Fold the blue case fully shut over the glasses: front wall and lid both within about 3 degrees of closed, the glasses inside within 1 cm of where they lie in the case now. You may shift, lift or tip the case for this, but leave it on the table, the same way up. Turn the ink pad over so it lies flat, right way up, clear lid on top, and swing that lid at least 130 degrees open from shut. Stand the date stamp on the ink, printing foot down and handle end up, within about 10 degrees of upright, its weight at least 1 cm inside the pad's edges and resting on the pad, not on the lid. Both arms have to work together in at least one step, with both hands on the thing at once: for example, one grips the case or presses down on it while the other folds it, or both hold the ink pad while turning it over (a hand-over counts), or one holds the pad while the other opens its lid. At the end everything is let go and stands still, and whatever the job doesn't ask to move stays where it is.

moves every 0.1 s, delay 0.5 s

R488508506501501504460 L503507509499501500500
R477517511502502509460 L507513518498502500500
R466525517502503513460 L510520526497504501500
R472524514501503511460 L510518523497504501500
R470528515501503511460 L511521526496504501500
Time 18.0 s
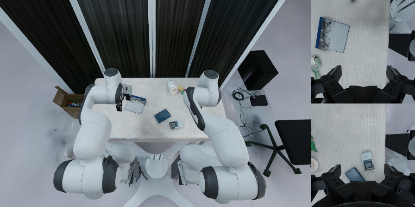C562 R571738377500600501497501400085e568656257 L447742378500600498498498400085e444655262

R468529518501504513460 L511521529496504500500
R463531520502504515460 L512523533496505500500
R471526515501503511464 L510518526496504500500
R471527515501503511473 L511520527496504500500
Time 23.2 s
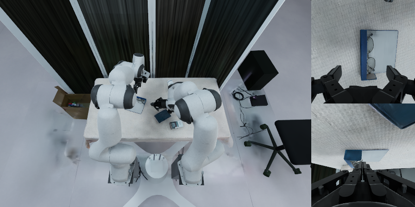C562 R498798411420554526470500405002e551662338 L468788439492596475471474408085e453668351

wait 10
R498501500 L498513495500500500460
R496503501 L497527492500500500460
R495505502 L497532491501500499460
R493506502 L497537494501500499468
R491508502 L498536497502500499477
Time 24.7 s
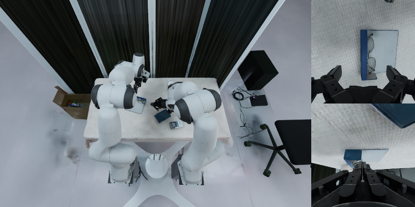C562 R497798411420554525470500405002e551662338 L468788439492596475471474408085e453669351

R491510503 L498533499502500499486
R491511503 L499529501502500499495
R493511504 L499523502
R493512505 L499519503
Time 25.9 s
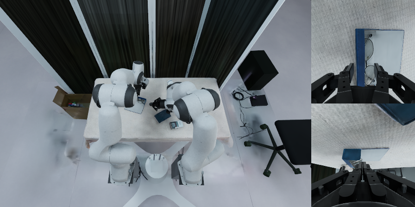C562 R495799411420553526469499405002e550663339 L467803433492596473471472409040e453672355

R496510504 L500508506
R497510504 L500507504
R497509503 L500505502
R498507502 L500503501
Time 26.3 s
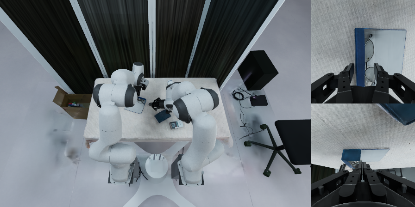C562 R494799412419553526469499405002e549664340 L466805432492596473471472409040e453673356

R499504501
hold
hold
R501498500
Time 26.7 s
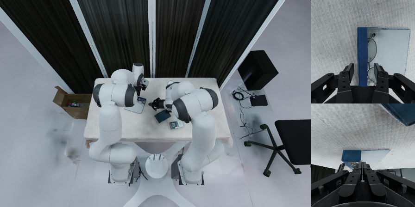C562 R493801412420554526469500405002e549665340 L466807434493596475470473408040e453673356

R501498500
R501498499
R501498499
R501498499
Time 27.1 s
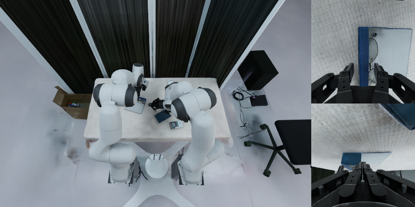C562 R492803413420554525470500405002e548666342 L466808434493597475470474408040e453674357

R501498499
R501498499
R501498499
R501498499
R501498499
R501498499
R501498499
R501498499
R501499499
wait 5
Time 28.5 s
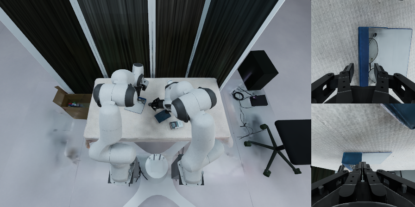C562 R493802413420554526470500405002e548666341 L466808434493597475470474408040e453674357

hold
L500500499500500501460
L500500499500500501460
L500500499500500500464
L501500499500500500473
L501500499500500500481
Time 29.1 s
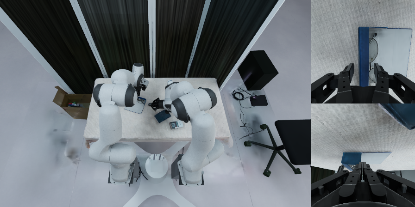C562 R493802413420555525470500405002e548666341 L466807434493597475470474408040e453673356

L501501499500500500481
L501501499500500500481
hold
hold
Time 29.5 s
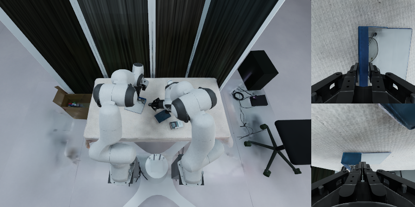C562 R493802413420555525470500405002e548666341 L466807434492597475470474408019e453673356

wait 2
L501494499
L501488499
L501473499
L501459499
L500449498
R487500504 L500443497
R475500508 L500442497
R465500512 L501444496
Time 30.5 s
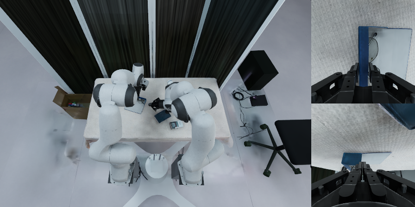C562 R493802413420555526469500405002e548666341 L466807434492597476470474408019e453673356

R455501510 L502460496
R449504506 L502476497
R460508503 L503489497
R470507489498500498499 L503497497
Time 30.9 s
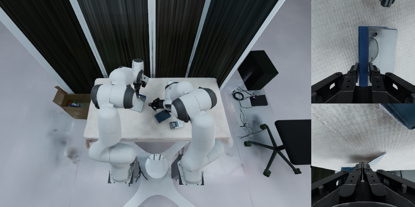C562 R492802413420554526470500405002e548666341 L466794435492597476470475408019e452668351

R480504478498501498499 L503500498
R485493473 L503500500
R486481468 L504499501
R489467473 L503499502
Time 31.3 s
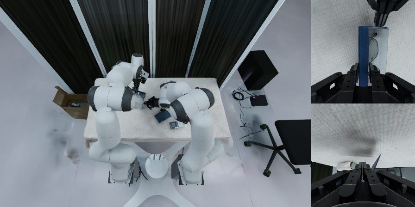C562 R481799414419553526470501405002e545666340 L466783434491597477471475408019e452664346

R493456481 L502499503
R499453493 L500499503
R502454502 L500500503
R505460509
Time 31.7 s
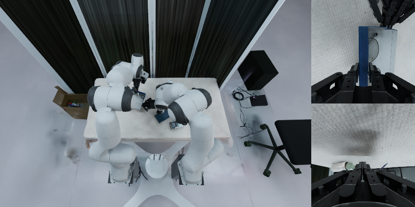C562 R475799410420554525469499405002e543665338 L466782433491596475471474408018e452663345

R507466514
R506493511 L499517500
R505518508 L499532500
R503538503 L499543501
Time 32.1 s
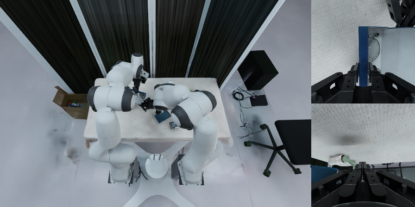C562 R473788407420554527469501405002e546660331 L467782434492597475470474408018e452663345

R500551502 L499552502
R498556504 L499555503
R496555507 L498553503
R496545509 L497541503
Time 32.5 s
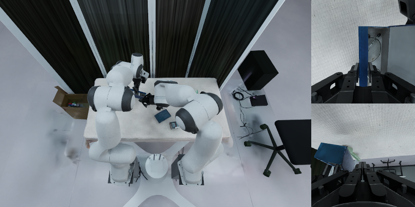C562 R475779410420553527469501405002e550657327 L467783433492597475470474408018e452664346

R495535510 L497530503
R495526510 L496520504503500502490
R495521509 L496515505503500502490
R495515508 L496510506503500502490
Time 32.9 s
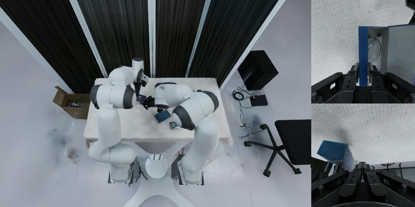C562 R476790409421556526469500405002e547660332 L467796433493596473470472409018e452669352

R496511507 L496507506503500502490
R496508507 L496506506503500502514
R496506507 L496506506503500502514
R497506507 L496506506503500502514
